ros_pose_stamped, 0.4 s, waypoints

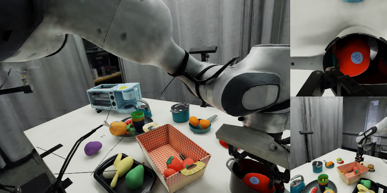R 577 -437 83, -1 2 -100, 21 98 2, 68. Camera 186 -465 464, 66 68 -31, 67 -72 -16
pose: {position: {x: 0.5773, y: -0.4372, z: 0.0829}, orientation: {x: -0.108, y: -0.994, z: -0.011, w: 0.006}}
gripper: {position: 0.0680}

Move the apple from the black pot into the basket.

pose: {position: {x: 0.5773, y: -0.4398, z: 0.0654}, orientation: {x: -0.103, y: -0.995, z: 0.002, w: 0.000}}
gripper: {position: 0.0684}
